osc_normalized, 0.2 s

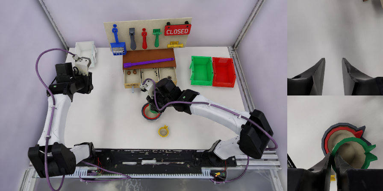R 220 -2 146, 30 62 -72, 86 -51 -8, 8. L 311 308 201, 68 -18 -71, -25 -97 0, 28. Camera -166 14 957, 49 3 -87, 1 -100 -3

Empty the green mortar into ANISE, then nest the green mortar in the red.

[-0.037, 0.027, -0.054, -0.069, -0.089, 0.060, 1.00, 0.000, 0.000, 0.000, 0.000, 0.000, 0.000, 0.33]
